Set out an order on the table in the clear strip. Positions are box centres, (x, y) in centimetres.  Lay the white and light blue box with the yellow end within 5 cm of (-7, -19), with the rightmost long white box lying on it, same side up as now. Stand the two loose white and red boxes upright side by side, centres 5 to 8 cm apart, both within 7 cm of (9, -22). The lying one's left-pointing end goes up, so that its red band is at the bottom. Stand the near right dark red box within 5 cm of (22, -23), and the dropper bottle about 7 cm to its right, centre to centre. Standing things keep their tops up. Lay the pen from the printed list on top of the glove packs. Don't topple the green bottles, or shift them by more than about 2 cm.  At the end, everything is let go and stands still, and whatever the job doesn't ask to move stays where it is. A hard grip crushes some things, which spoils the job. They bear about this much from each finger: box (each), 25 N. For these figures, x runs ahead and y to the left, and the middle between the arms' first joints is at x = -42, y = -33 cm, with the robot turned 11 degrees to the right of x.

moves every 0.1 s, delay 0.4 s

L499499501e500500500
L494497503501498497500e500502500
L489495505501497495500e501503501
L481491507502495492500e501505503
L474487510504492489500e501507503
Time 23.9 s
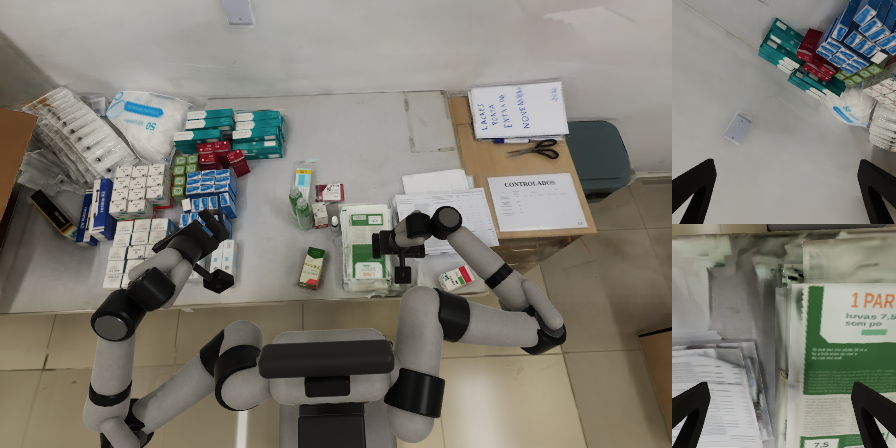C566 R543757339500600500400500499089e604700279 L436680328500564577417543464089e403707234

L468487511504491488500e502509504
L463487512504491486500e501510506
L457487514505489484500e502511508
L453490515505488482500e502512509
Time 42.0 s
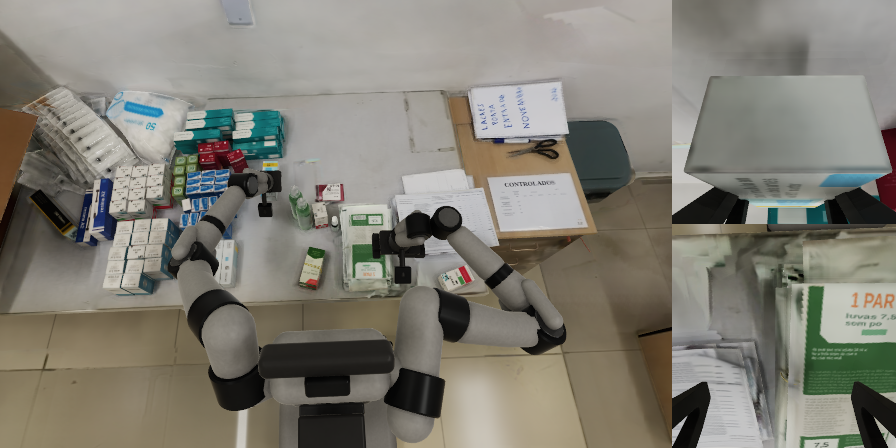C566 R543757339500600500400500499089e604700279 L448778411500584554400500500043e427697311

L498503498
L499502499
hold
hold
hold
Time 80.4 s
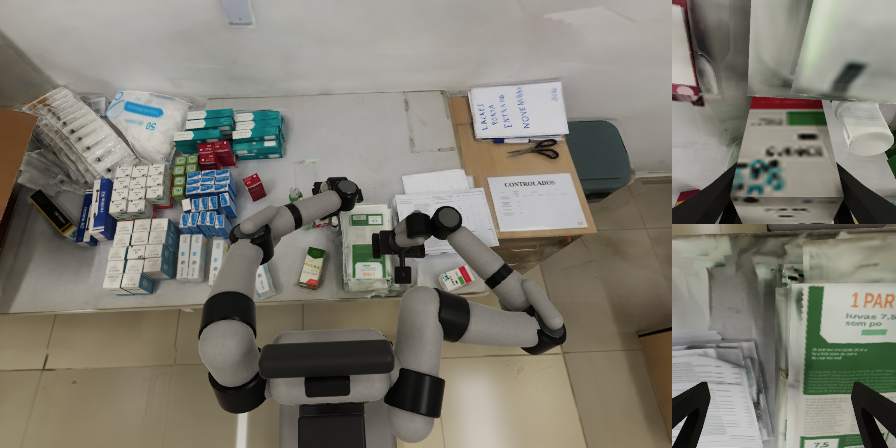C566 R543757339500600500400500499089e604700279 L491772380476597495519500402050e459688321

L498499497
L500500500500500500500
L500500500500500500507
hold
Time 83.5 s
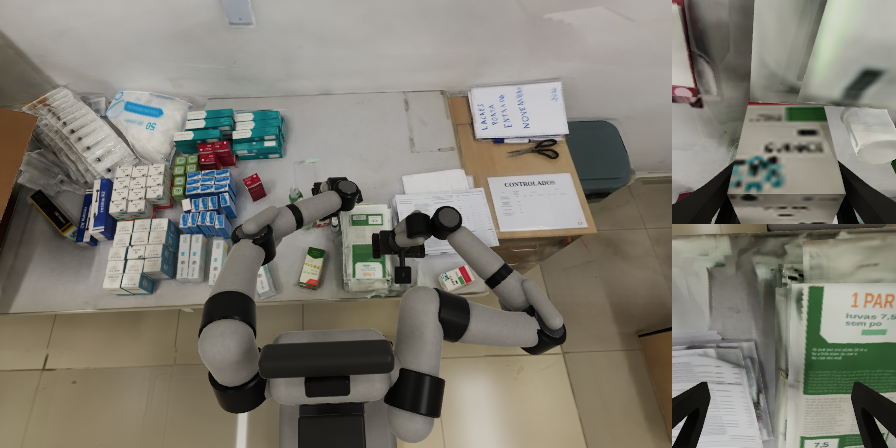C566 R543757339500600500400500499089e604700279 L491776380475597494519499402051e460691321

L500500500500500500495
L500500500500500500506
hold
L500497500
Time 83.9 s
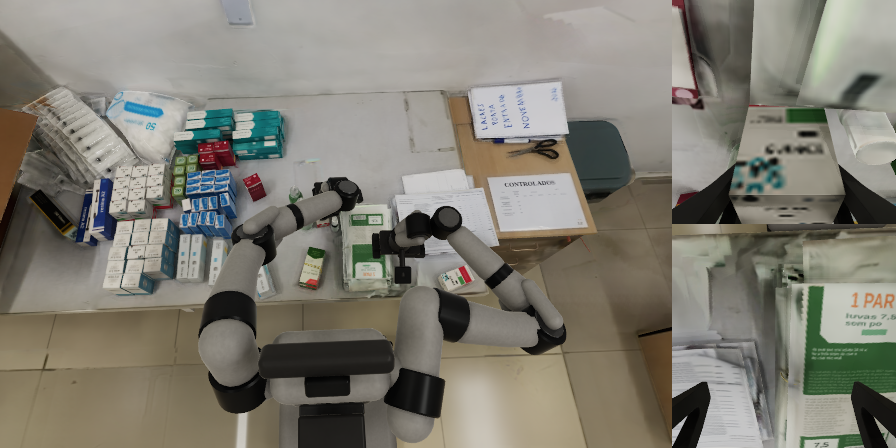C566 R543757339500600500400500499089e604700279 L491776380475597494519499402049e460690321

L500494501
L499485503
L500477503
L498472503
L496471503
L496482502
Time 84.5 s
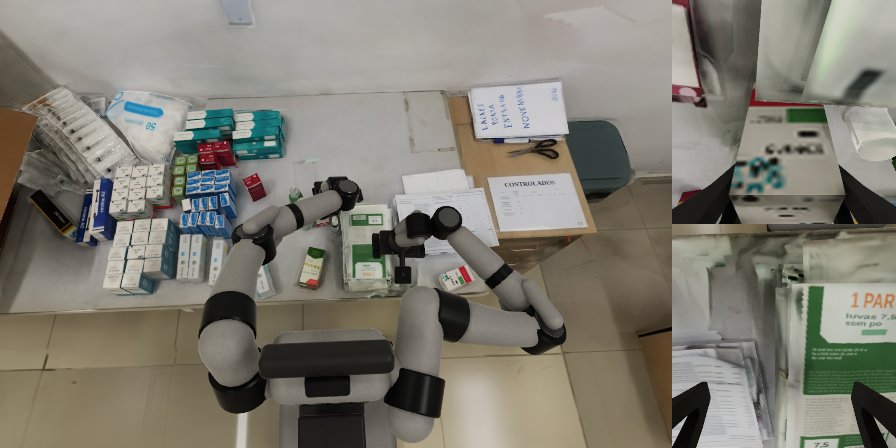C566 R543757339500600500400500499089e604700279 L491774380475597495519499402049e460689321

L497494501
L498501497
L498502497
L498502497
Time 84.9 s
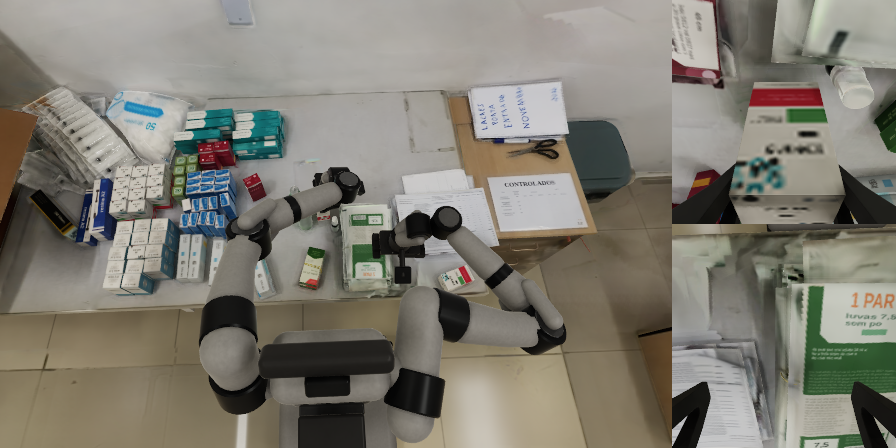C566 R543757339500600500400500499089e604700279 L491763383475597496518500402049e459684322

L498502497
L498501497
L499500498
hold
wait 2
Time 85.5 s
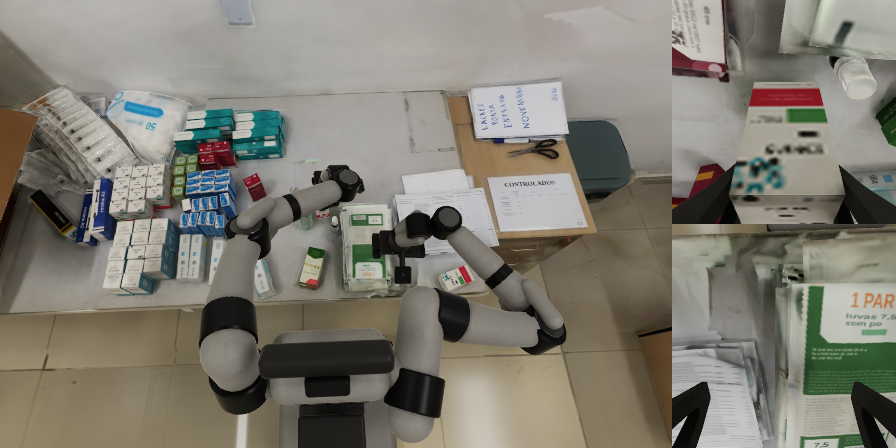C566 R543757339500600500400500499089e604700279 L491764382475597495519500402049e458682322

L500491500
L500483501
L504464506501498500500
L507449509502496500500
L512442513503494500500
L516443515502492499500
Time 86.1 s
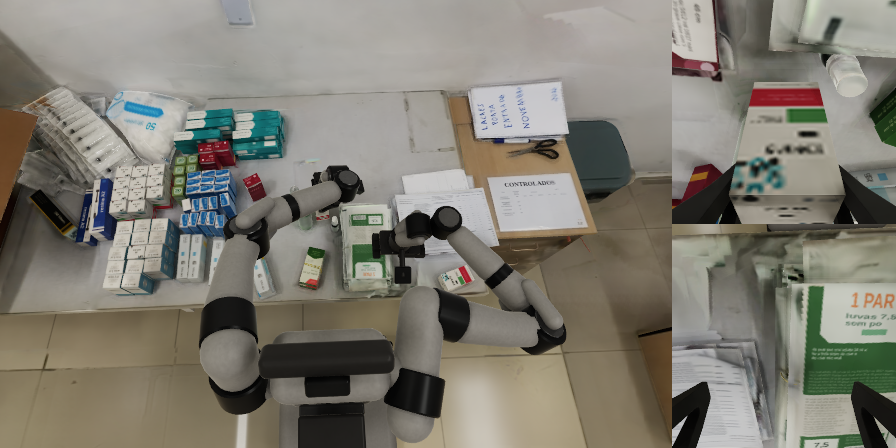C566 R543757339500600500400500499089e604700279 L491763381475597493519498402049e458681322

L500449510502491499500e516462492
L480455504502491499500e498461490
L464468503503493501500
L457480503503494502500
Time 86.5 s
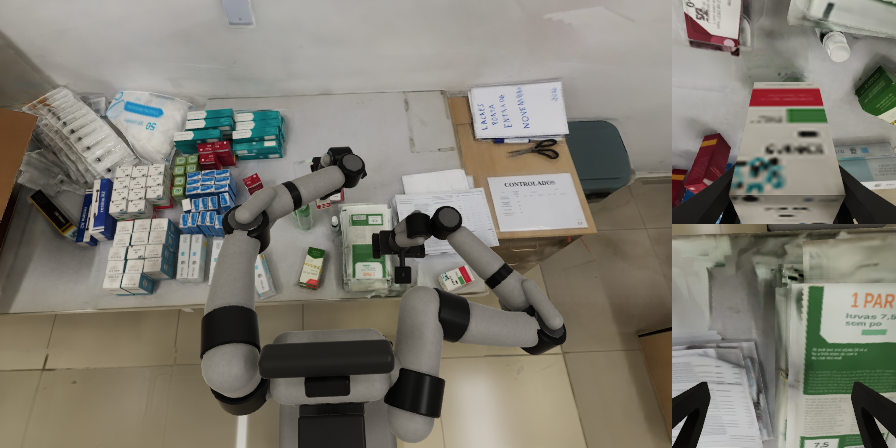C566 R543757339500600500400500499089e604700279 L492744384476597492526498404049e460670321

L461491497501496502500
L478494499
L477495500502498501500e489487493
L471498497502497501500e484487492
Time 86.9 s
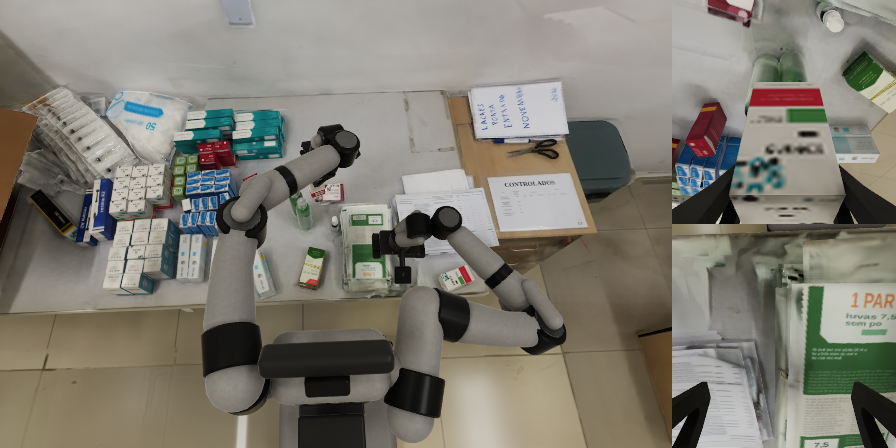C566 R543757339500600500400500499089e604700279 L483729383478597489538498408049e459658318

L463498497502497501500
L474496501503498501500
L476504500502498501500
L475510498501498500500
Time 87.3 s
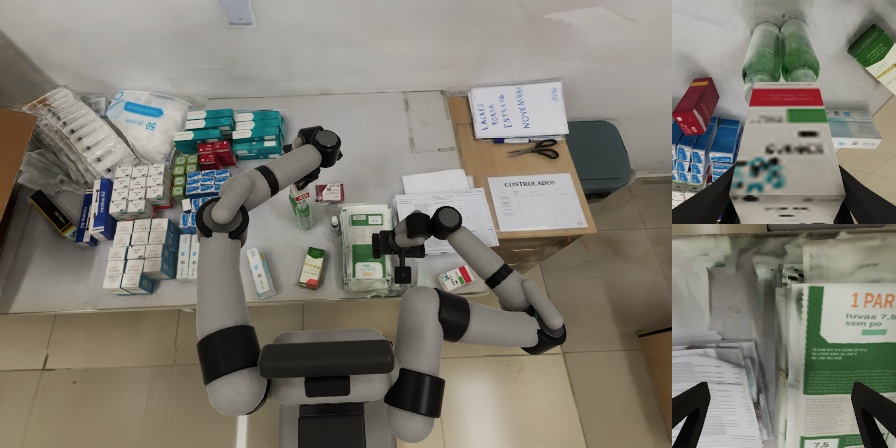C566 R543757339500600500400500499089e604700279 L473729380478597486542497409049e452655315

L467515495501496500500
L475510498501497501500
L481513498501498501500e491503498
L481519498501498500500e490506499
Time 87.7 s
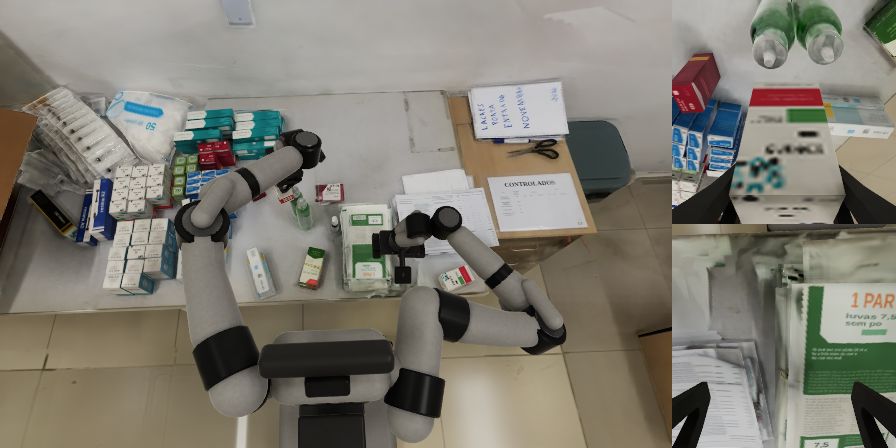C566 R543757339500600500400500499089e604700279 L463730378478597487545498410049e444654313

L473523498501497500500
L480516498
L485519498501499500500
L486523500502499500500
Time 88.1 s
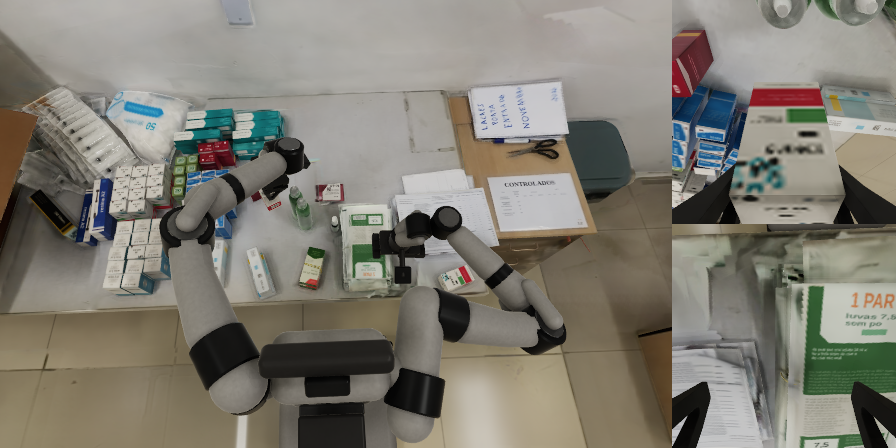C566 R543757339500600500400500499089e604700279 L454736376478597487549499413049e438656312

L481531498501498500500
L485520498
L488519500501498499500
L485521503502498500500
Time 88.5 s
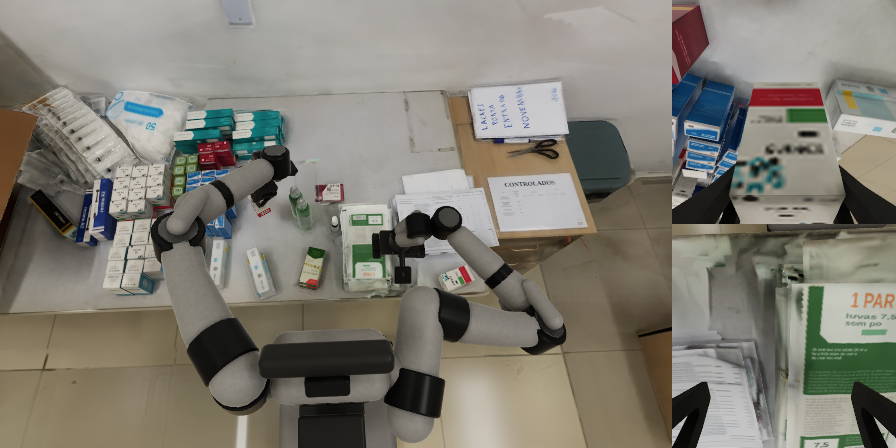C566 R543757339500600500400500499089e604700279 L446745374479597486552500415049e433660311

L480531499501498500500
L485522498
L487520500501498500500
L489519505
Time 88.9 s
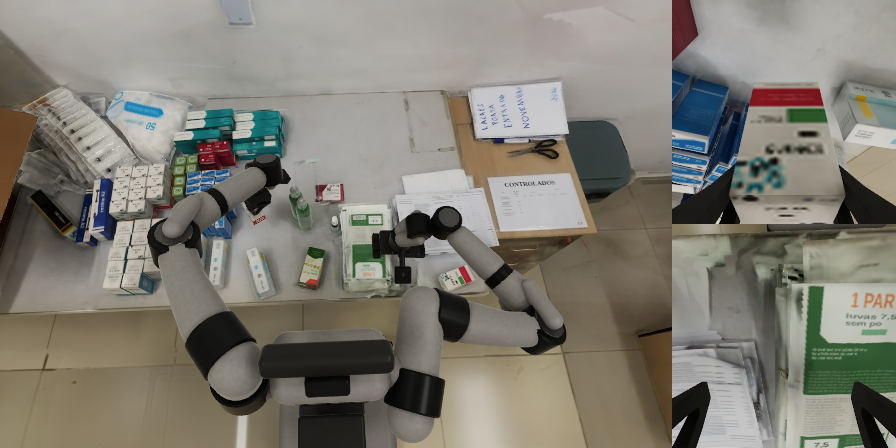C566 R543757339500600500400500499089e604700279 L440754373479597486555499417049e430666311

L488524502
L488522500501499500500
L491513503
L495509505
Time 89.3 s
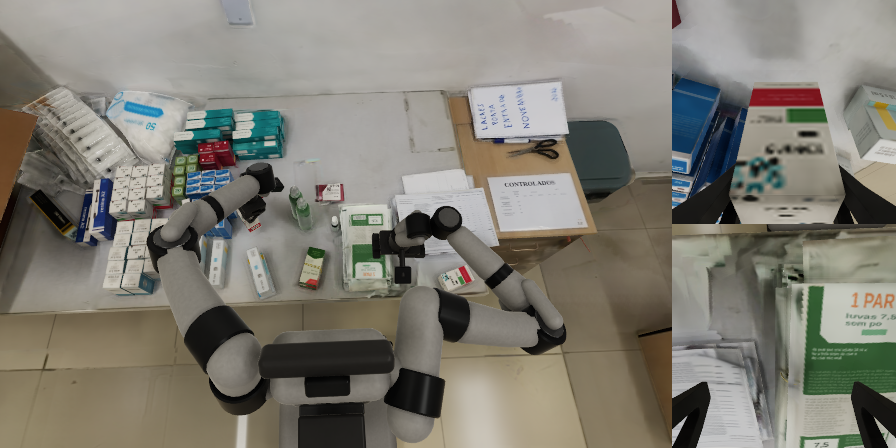C566 R543757339500600500400500499089e604700279 L436762371480597484557499418049e427671311

L498508506
L499509506
L500509505
L502508506
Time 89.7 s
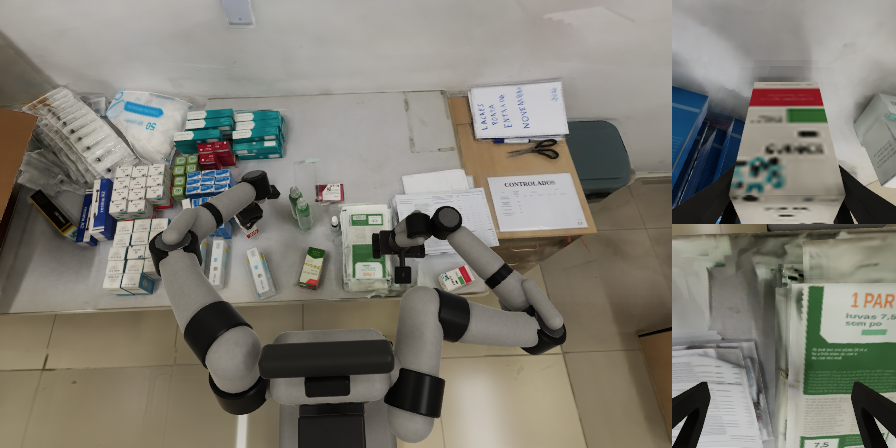C566 R543757339500600500400500499089e604700279 L432770369481597483559498419049e426676311

L503507507
L502507506
L501505506
L501502506
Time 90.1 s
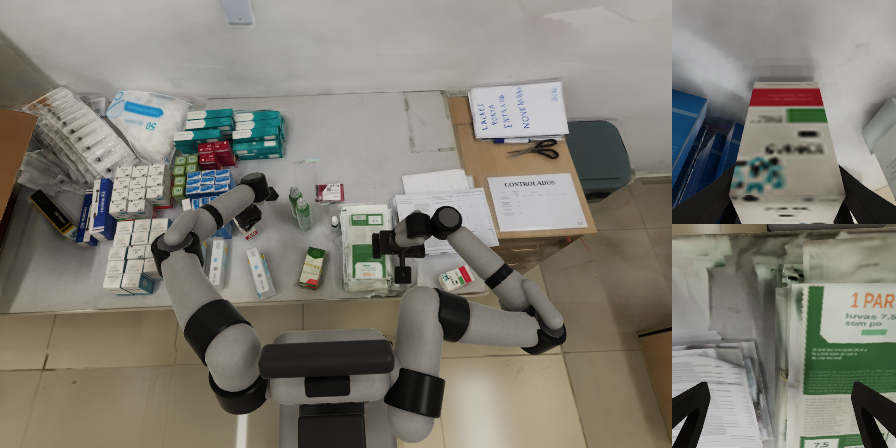C566 R543757339500600500400500499089e604700279 L431774369480597483559498419049e426678311

L501501505
L501501505
L501501505
L501501504
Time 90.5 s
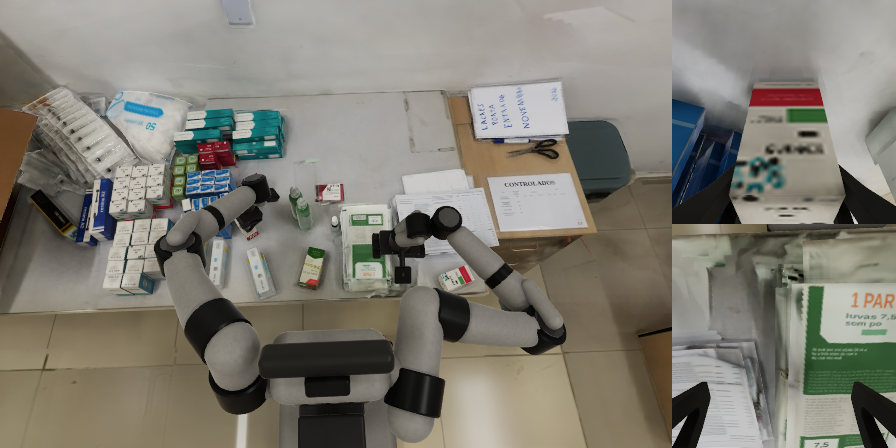C566 R543757339500600500400500499089e604700279 L431776370480597483559498419049e427680311

L501501502
hold
hold
hold
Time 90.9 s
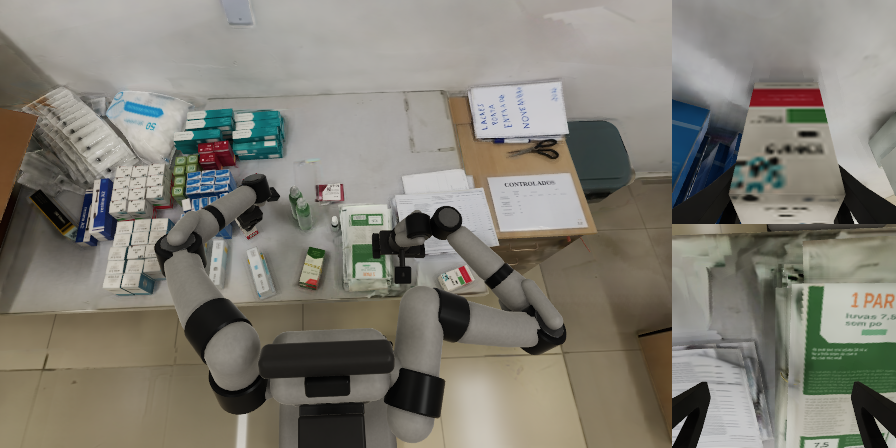C566 R543757339500600500400500499089e604700279 L431776371480597485559499419050e427680312

L500500500500500500514
L500500500500500500512
L500500500499500500508
hold
L500498500
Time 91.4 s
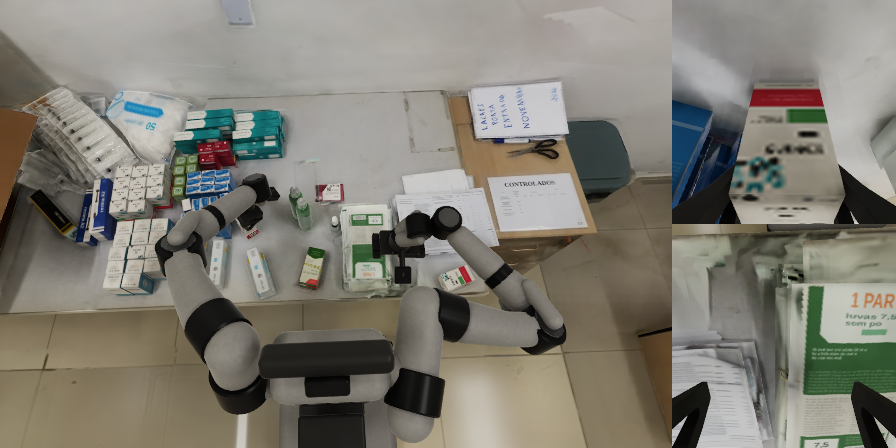C566 R543757339500600500400500499089e604700279 L431776371480597485558500419052e427680312

L500498499
L501490499
L501481500
L507464503501501500500
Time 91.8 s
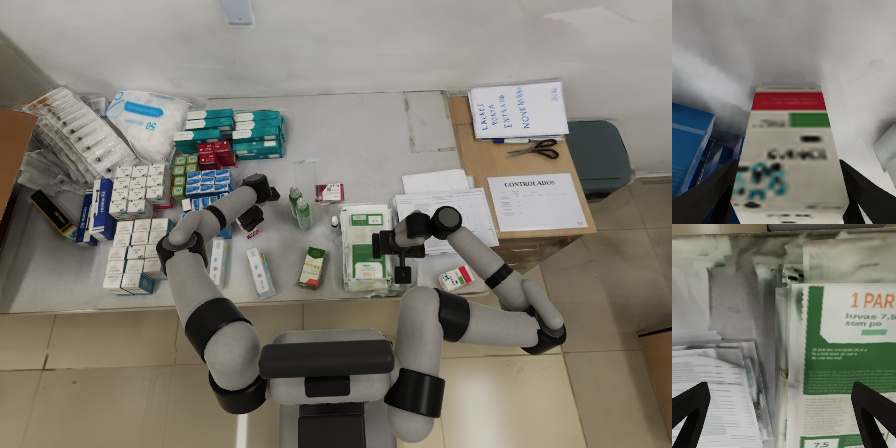C566 R543757339500600500400500499089e604700279 L431777371479597486558500419060e427680312

L509452504501501500500
L523451505503505496496
L535457505505509493500
L536471502504510493492
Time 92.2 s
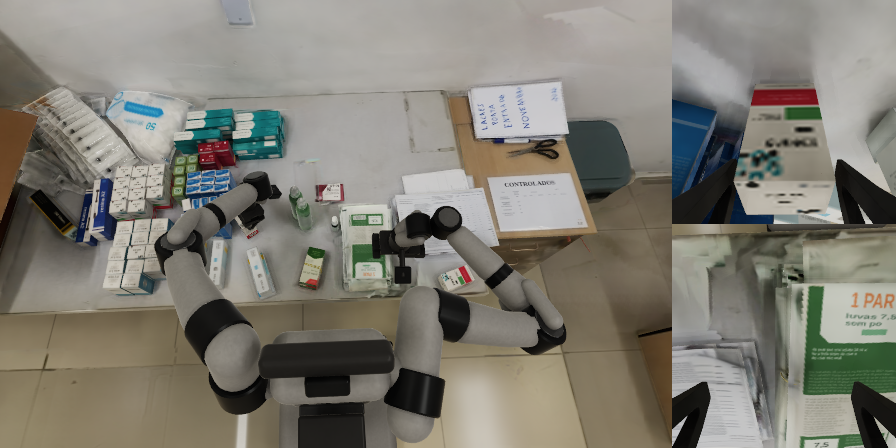C566 R543757339500600500400500499089e604700279 L434770372480597485557499418060e427676311

L531479502503509494495
L529482502503509494500
L518487502502505496500
L520489502502505496495
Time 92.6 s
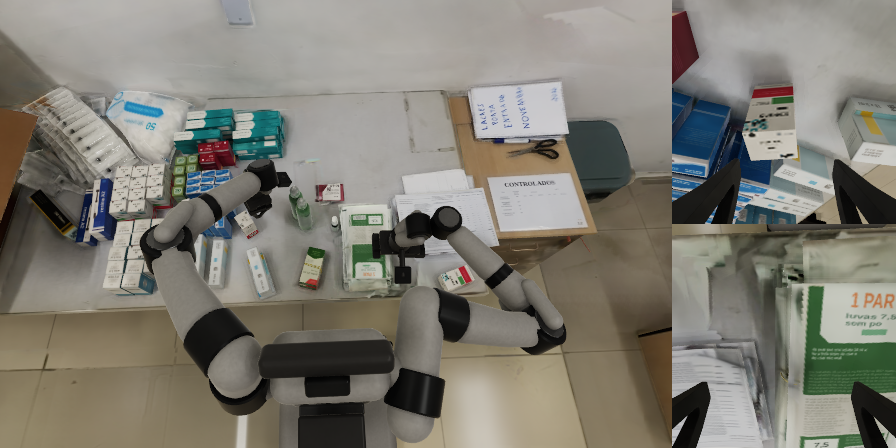C566 R543757339500600500400500499089e604700279 L446753374486599492547500412055e426666309

L527489502502507494495
L536487502502510493500
L522490502502506496500
L524494501502506495500
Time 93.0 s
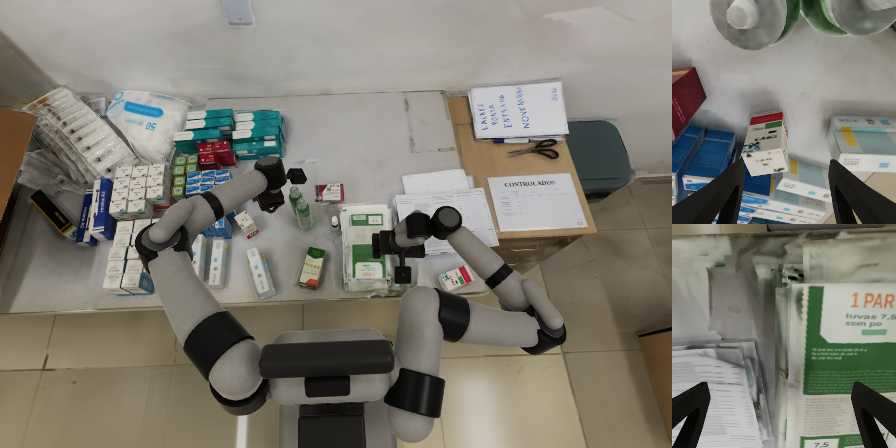C566 R543757339500600500400500499089e604700279 L455749374491600496539499408051e426663309

L532495500501508493500
L540494501502510492500
L527498499501507495500
L525506497501507495500
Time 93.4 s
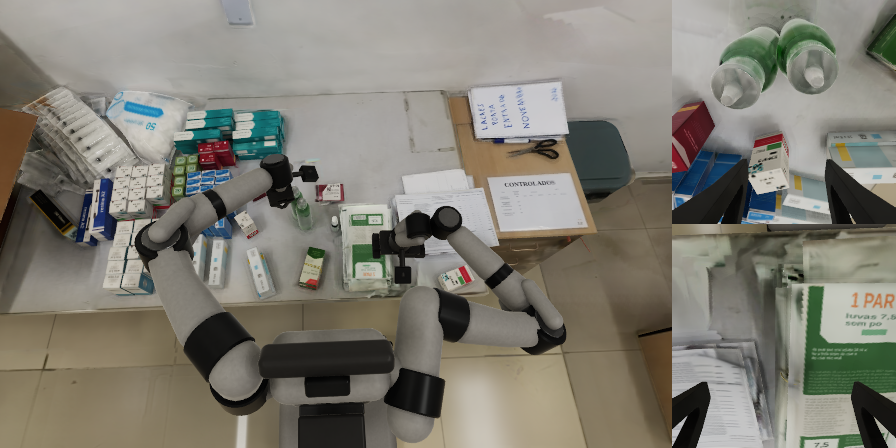C566 R543757339500600500400500499089e604700279 L465745375498600499531500405048e427662309

L530511497501508494500
L537514496500510492500
L536519495500510492500e503524507
L528525496501508493500e501527506
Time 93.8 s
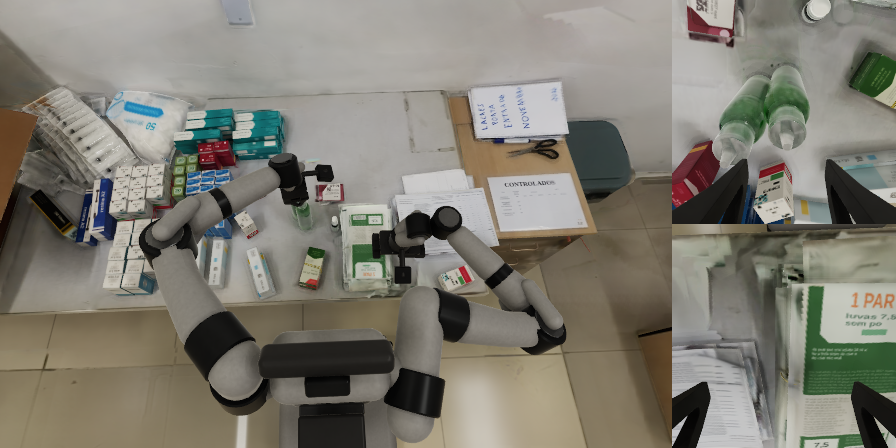C566 R543757339500600500400500499089e604700279 L477743376507600501519500402048e429664310

L523529492500507494500
L516520494500505496500
L512516497500503497500
L509516500501502498500
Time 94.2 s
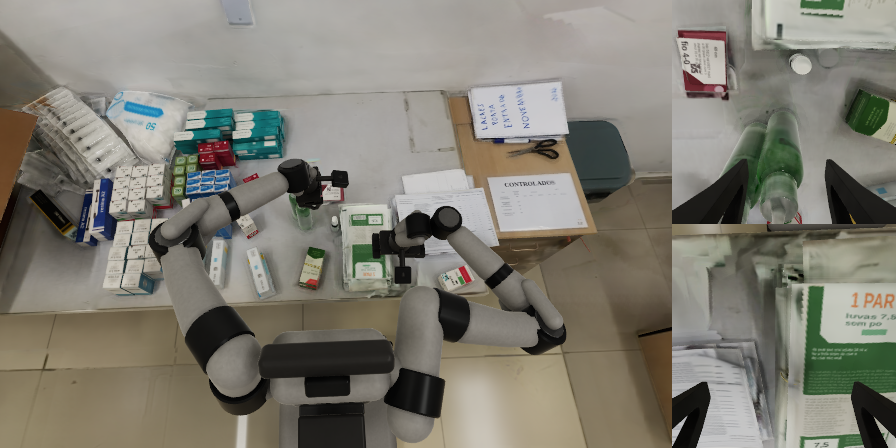C566 R543757339500600500400500499089e604700279 L490750375518598501506500400048e430670313

L508517499500502498500
L507515498500502498500
L505512499
L504511499500502500500
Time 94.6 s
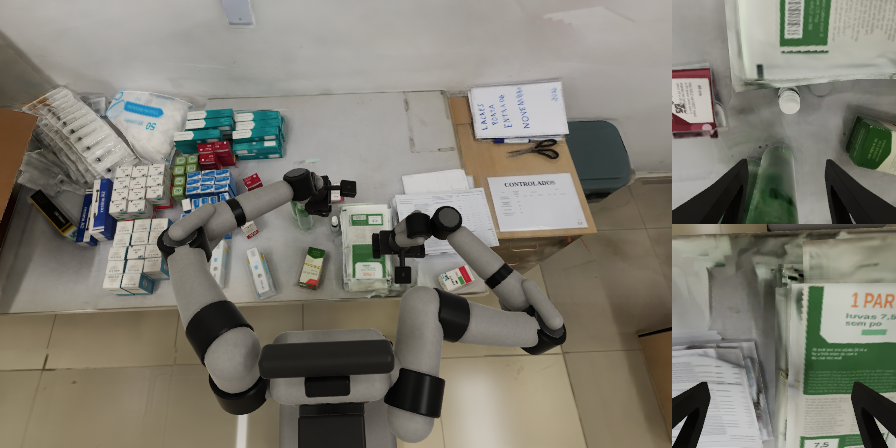C566 R543757339500600500400500499089e604700279 L496757374523597499500499400048e430677314

L505509499
L504508499500501499500
L504509498
L502510499500501499500
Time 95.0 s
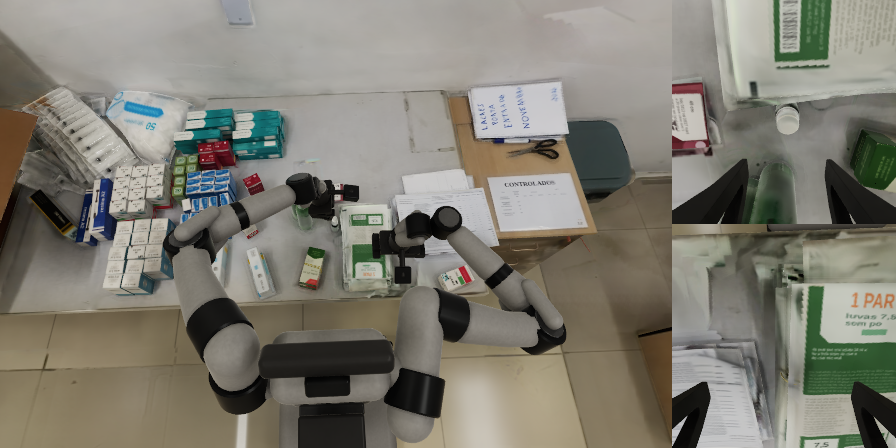C566 R543757339500600500400500499089e604700279 L499761373525597499498499400048e431680314

L502506500
L500504500
L500502501
L500502501
